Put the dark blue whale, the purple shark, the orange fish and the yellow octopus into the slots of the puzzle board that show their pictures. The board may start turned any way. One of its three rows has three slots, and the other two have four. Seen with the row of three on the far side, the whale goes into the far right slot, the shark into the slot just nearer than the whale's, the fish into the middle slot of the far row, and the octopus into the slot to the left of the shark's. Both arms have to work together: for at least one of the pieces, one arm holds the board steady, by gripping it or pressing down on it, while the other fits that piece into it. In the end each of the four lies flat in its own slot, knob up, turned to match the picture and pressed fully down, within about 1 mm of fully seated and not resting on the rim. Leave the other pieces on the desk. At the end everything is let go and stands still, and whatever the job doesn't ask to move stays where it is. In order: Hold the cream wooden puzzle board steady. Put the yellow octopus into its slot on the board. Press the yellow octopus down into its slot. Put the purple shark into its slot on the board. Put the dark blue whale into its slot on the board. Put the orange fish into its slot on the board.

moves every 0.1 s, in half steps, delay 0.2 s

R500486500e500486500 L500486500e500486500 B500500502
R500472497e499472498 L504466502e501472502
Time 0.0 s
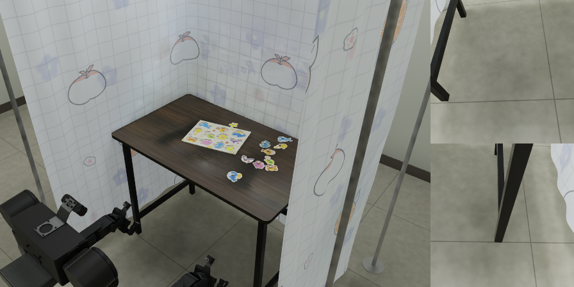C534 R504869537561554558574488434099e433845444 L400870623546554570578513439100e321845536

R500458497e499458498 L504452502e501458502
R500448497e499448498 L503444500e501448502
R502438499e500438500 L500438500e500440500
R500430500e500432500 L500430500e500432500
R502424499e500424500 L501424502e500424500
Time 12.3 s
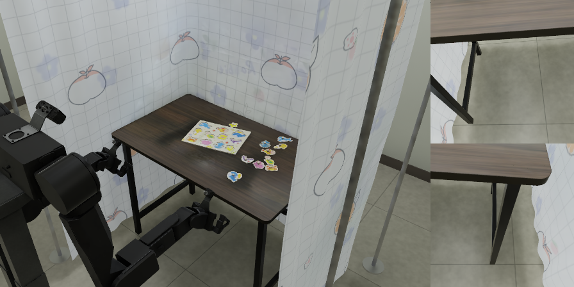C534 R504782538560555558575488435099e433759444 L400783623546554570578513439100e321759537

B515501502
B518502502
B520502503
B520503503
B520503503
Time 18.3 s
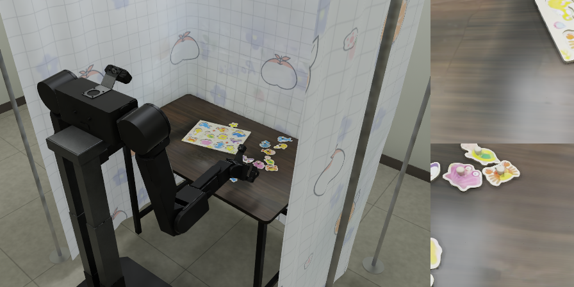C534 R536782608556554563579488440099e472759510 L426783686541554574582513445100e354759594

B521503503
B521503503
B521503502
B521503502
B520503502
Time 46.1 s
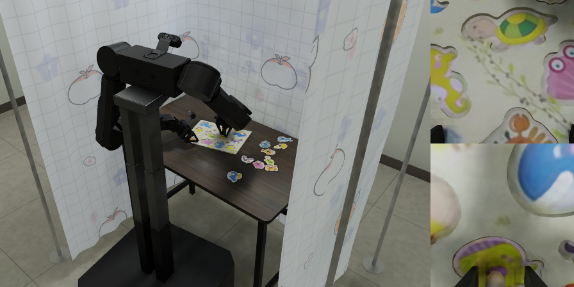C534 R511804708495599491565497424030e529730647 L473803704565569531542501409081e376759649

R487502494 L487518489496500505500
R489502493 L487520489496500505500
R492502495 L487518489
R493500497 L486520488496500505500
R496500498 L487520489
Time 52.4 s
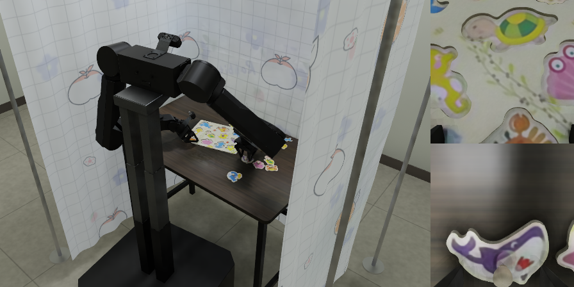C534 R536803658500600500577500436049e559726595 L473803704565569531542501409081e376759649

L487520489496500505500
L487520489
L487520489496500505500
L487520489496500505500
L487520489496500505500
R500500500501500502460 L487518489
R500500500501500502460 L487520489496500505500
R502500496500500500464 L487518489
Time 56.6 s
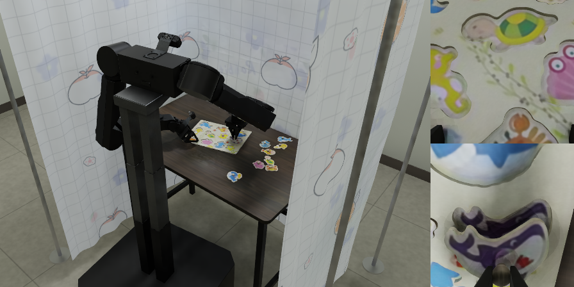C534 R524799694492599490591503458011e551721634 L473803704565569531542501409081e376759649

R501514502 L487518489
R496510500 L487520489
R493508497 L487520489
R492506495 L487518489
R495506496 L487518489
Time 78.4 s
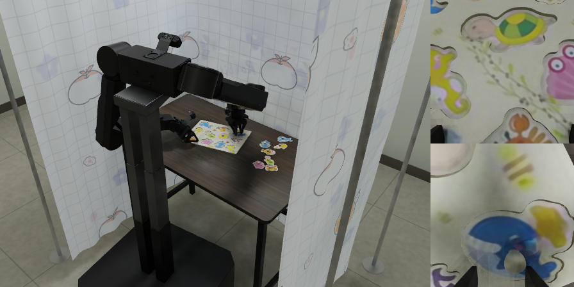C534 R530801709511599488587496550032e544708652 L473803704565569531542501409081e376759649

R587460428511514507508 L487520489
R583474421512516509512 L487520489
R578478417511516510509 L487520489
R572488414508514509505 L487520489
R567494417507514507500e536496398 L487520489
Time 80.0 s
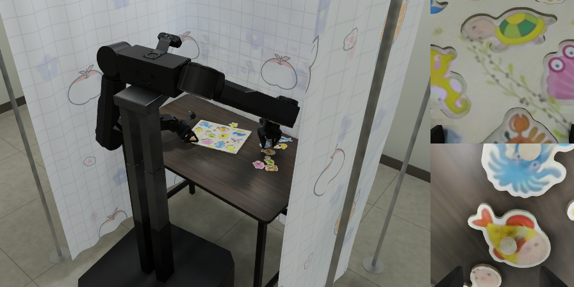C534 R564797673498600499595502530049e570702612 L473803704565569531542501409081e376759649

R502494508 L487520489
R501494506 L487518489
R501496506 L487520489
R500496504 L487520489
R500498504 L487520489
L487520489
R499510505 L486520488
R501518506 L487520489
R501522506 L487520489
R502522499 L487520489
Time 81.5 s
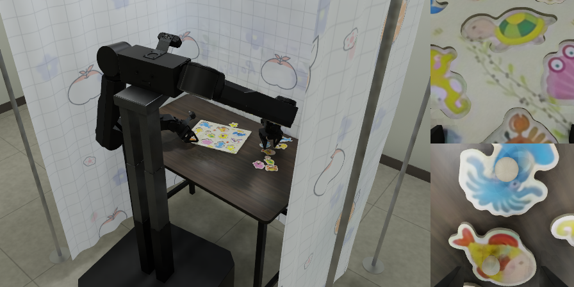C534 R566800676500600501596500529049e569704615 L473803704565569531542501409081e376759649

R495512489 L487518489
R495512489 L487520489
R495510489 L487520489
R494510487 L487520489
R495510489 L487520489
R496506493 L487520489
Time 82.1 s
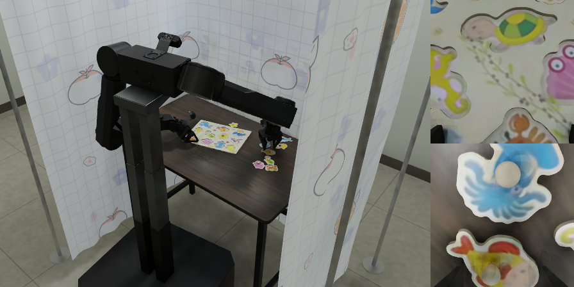C534 R566802676500600501596500529049e568705615 L473803704565569531542501409081e376759649

L487520489
L487520489
L487520489
L487520489
L487520489
L487520489
R500500500502500499460 L487518489
R500500500502500499460 L487520489
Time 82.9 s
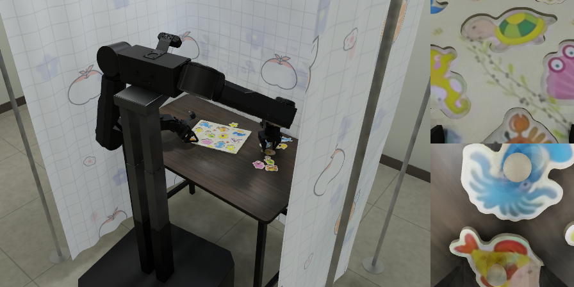C534 R565803675499600500596501529049e568705615 L473803704565569531542501409081e376759649

R499500498500500500465 L487520489
R499500498500500500485 L487518489
R499500498501500502490 L487520489
R499500498500500500490 L487520489
R501500497500502500490 L487520489
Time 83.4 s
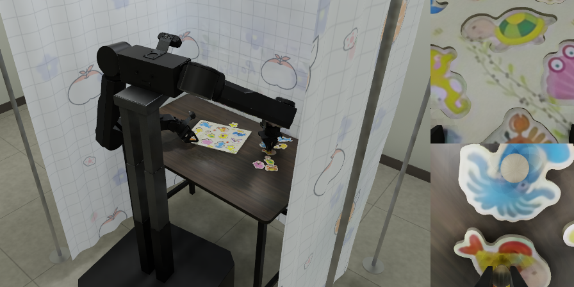C534 R565803675500600500596500529011e568705615 L473803704565569531542501409081e376759649

R499476498 L487520489
R496454500 L487520489
R474438530505500501490 L487520489
R458432558507504500490 L487520489
R428440600513502502490 L487518489
R404458624515500502490 L487520489
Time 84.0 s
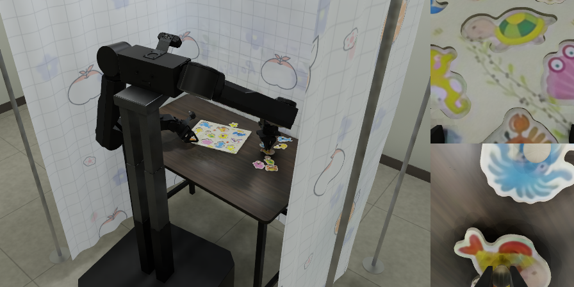C534 R562800673501600496596500527011e568705615 L473803704565569531542501409081e376759649

R384474629513500506490 L487520489
R389476622513500506490e451538577 L487520489
R405478614513504502490e446536573 L487518489
R413488607510510501490 L487520489
R408500596505508501490 L487520489
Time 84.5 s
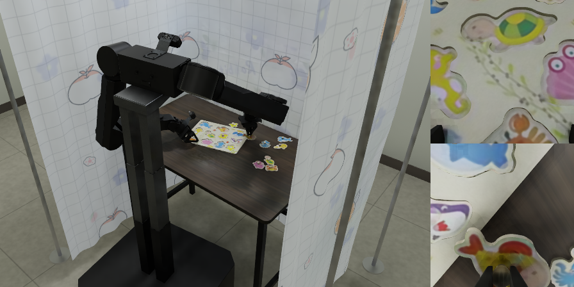C534 R540793698499600505597500524011e560710629 L473803704565569531542501409081e376759649

R409500597505506501490 L487520489
R418500592504506500490 L487520489
R429496590506508499490 L487520489
R448508569505506497490 L487520489
R463518551503506498490 L487518489
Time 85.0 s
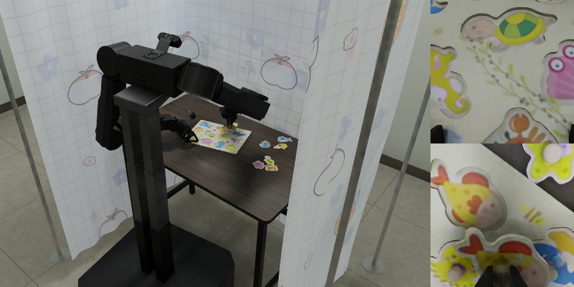C534 R516794719498600509598500519011e544716647 L473803704565569531542501409081e376759649

R490524522501506497490e466518514 L487520489
R505526501e485520498 L487518489
R505520490 L487520489
R507508496 L487518489
R510496505 L487520489
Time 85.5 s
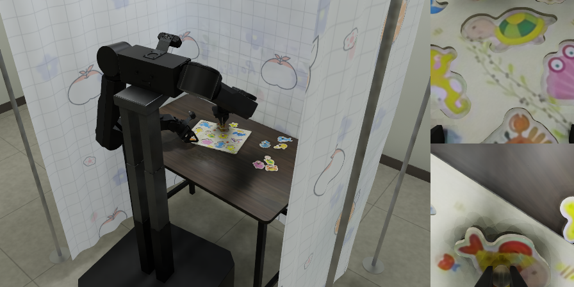C534 R508799727500599511598498517011e534719654 L473803704565569531542501409081e376759649

R511494507 L487520489
R511494507 L487520489
R511494507 L487518489
R509494506 L487520489
R506494506 L487520489
R503496505 L487520489
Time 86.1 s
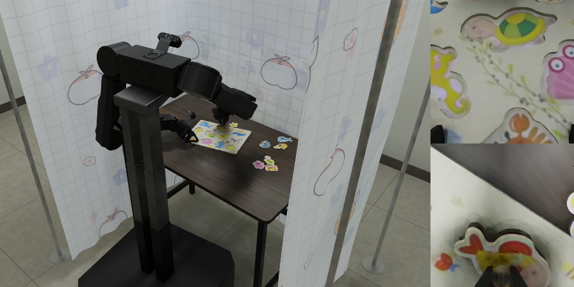C534 R509800726500599510599499517011e534720654 L473803704565569531542501409081e376759649

R503496505 L487520489
R502494503 L487520489
R500494504 L487520489
R500494504 L487520489
R500494504 L487520489
R499496503 L487518489
R499496503 L487520489
L487520489
L487520489
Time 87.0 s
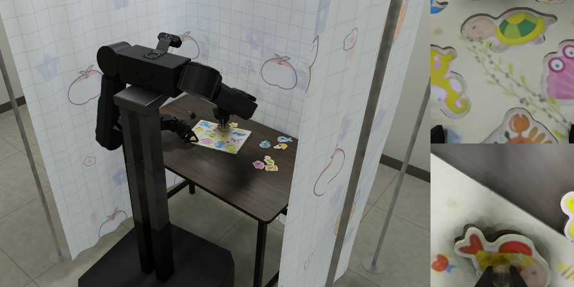C534 R509800726500599511599498516011e534720654 L473803704565569531542501409081e376759649

R494502501500498500490 L487520489
R492508502500496500490 L487518489
R491512501 L487520489
R495516499 L487520489
R493512497 L487518489
R495510496 L487520489
R492510495 L487520489
R492510495 L487520489
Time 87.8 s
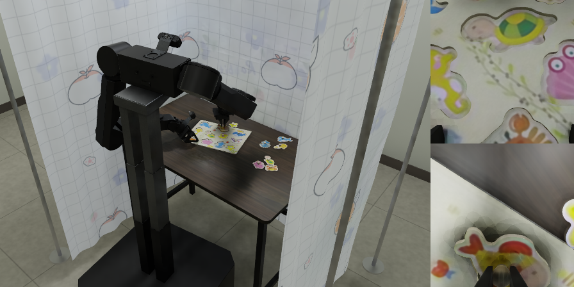C534 R509801727499599512599499517011e533720655 L473803704565569531542501409081e376759649

R492508495 L487520489
R491508496 L487520489
R492508495 L487520489
R494508494 L487520489
R500504496 L487520489
R500504496 L487520489496500505500
R501504497 L487520489
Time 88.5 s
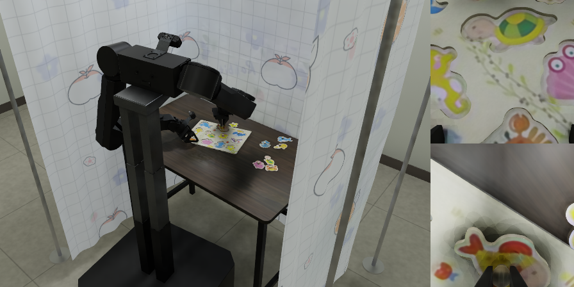C534 R509801727499599511598499517011e532720655 L473803704565569531542501409081e376759649

R501504497 L487518489
L487518489
L487520489
L487520489
L487518489
L487520489
L487520489
L487520489
L487520489
R499500494 L487520489
R499498491500498500490 L487520489
R499504491 L487520489
R500506496 L487520489
R504506495 L487520489
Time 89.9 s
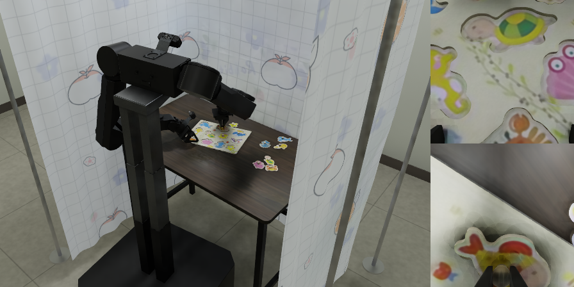C534 R508801727499599511598499517011e532720655 L473803704565569531542501409081e376759649

R507504496 L487520489
R506504494 L487520489
R506504494 L487520489
R506504494 L487520489
R506502494 L487520489
R504502495 L487520489
R504504495 L487520489
R504504495 L487520489
R506504494 L487518489
R504504495 L486520488
R504504495 L487520489
R504504495 L487520489
R508500498 L487520489
R512498500 L487520489
R510502501 L487520489
R503504501 L487520489
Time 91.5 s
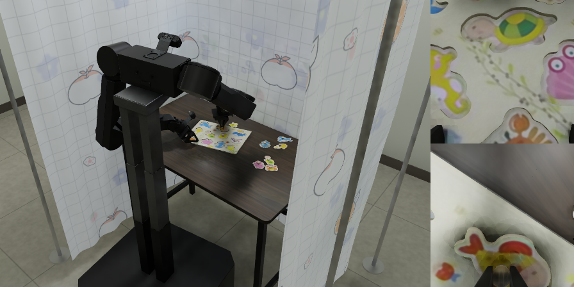C534 R508802727499599512598499518011e532720655 L473803704565569531542501409081e376759649

R504504495 L487518489
R506506487 L487520489
R506506482 L487518489
R507506484 L487520489
R500502493 L487518489
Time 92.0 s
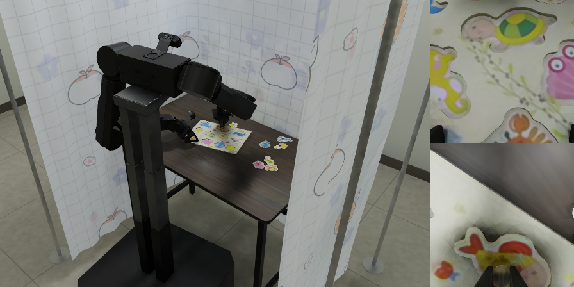C534 R509802726499599512598499518011e533720654 L473803704565569531542501409081e376759649

R501502495 L487520489
R500502496 L487520489
R500502496 L487520489
R500502496 L487520489
L487520489
L487520489
L487520489
L487520489
L487520489
L487520489
L487520489
L487520489
R500502500500500500509 L487518489
R498504501 L487520489
R498508501 L487520489
R496510500 L487520489
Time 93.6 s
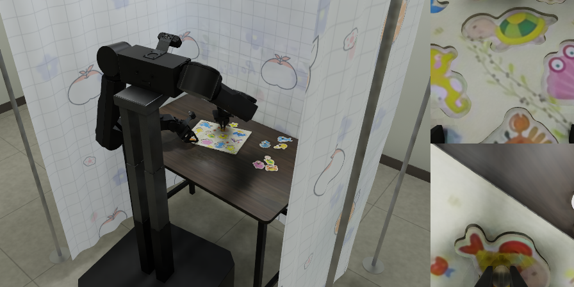C534 R509802725499599512598498518011e534721653 L473803704565569531542501409081e376759649

R496510500500500500521 L487520489
R497508499500502500521 L487520489
R497500507503502501513 L487518489
R499496510 L487520489
R496496509 L487520489
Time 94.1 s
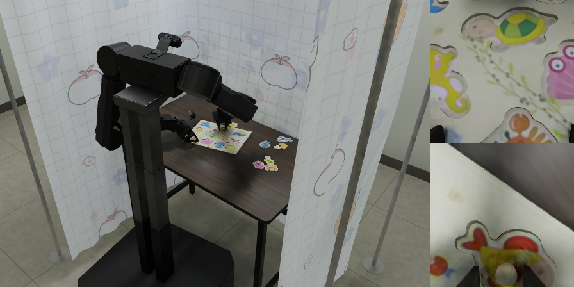C534 R509804723499599511598499518029e534722652 L473803704565569531542501409081e376759649

R496496509 L487518489
R496496509 L487520489
R496496509 L487520489
R496496509 L487520489
R496496509 L487520489
R496496509 L487518489
R496496509 L487520489
R496496509 L487520489
R496496509 L487518489
R496496509 L487520489
R496496509 L487520489
R496496509 L487520489
R496496509 L487520489
R496496509 L487520489
R496496509 L487520489
R498494504 L487520489
R502490499 L487520489
R503472498 L489514493
R502454503500500500500 L493510497
R502420515501498502500 L497504499
R502390527503496501500 L501498502
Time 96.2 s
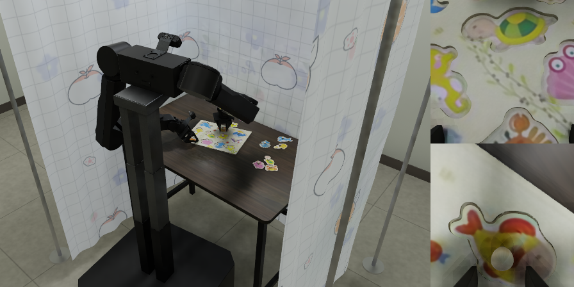C534 R510804720500600508599499517031e536722650 L473803704565570531542501409081e376759650

R513372529504498502500 L501490502
R529362532505498501500 L501484502
R533380527505498501500 L502464499
R526398524507498500500 L504446500
R516418526510500501500 L500416496502498492500
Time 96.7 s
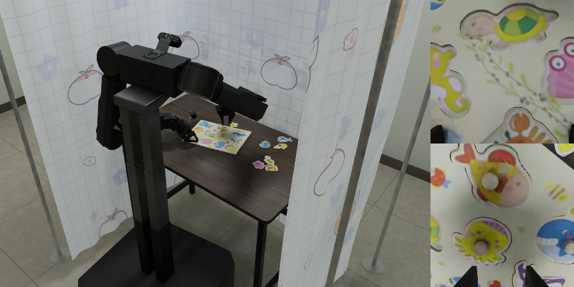C534 R514789713500600496598500518031e544716647 L473803704562573529541501409081e376759650

R509426530513500502500e527438514 L493390493504498488500
R505440535513498502500e518438522 L484394486508500486500
R514446538512494493500 L478412483509500488500
R502462534511498498500 L477438481505498490500
R497466530511498498500 L487446487505498490500
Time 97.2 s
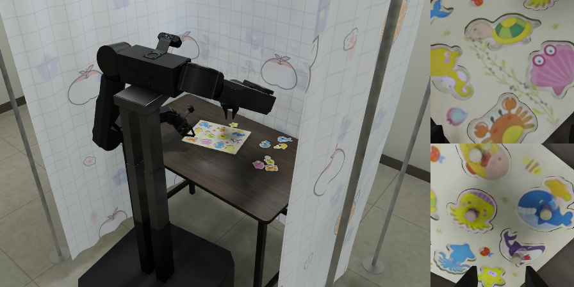C534 R518779712499600495599502517031e551708646 L468792700560575528541501409081e373758647

R498466532509498499500e503462520 L498454497504500491500
R497466530509498499500e503462520 L505460504504500491500
R505468527509498495500 L505464509504498491500
R495482519507500500500 L507466507505498490500
R489492509 L509466506505500490500
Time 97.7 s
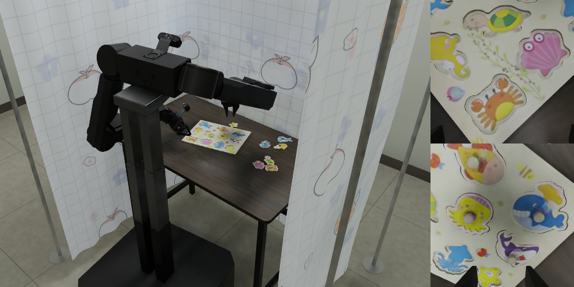C534 R519777714500600498598500518031e551704648 L465789697560575528542500409081e369756644

R494496506 L508466505505500492500
R496496505 L505476504503498493500
R495496503 L504486502
R498496504 L502494499
R497498502 L502496499
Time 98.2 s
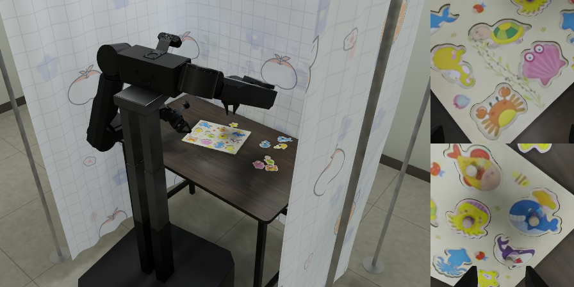C534 R519776715500600500598500517031e551703648 L465785698562572530542501409081e368756644

L502496499
hold
hold
hold
hold
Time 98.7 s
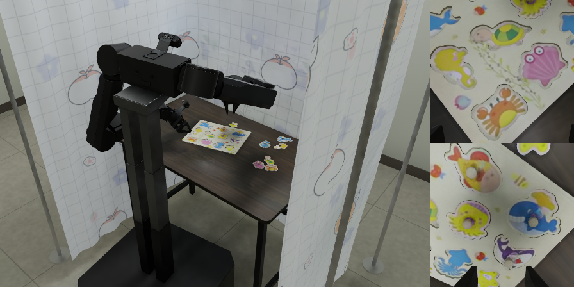C534 R519775716500600500599500517031e551703648 L465784698563572530542501409081e368756643

hold
hold
hold
hold
hold
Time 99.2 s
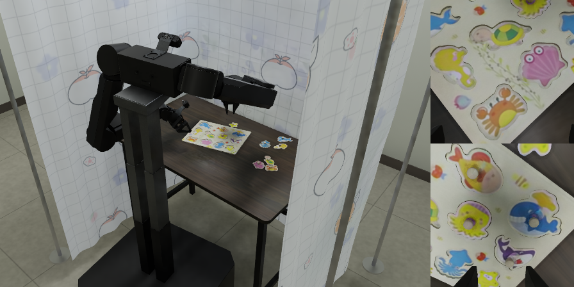C534 R518775716500600500599500517031e551703648 L465784698563572530542501409081e368756643

hold
hold
hold
hold
hold
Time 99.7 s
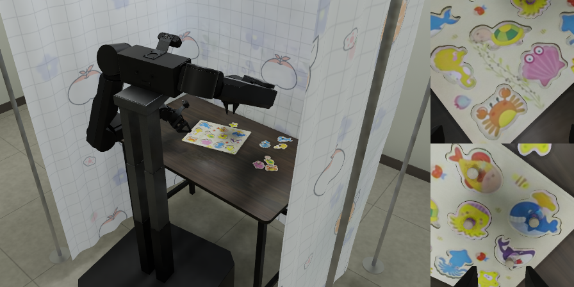C534 R518775716500600500599500517031e551703648 L465784698563572530542501409081e368756643

done
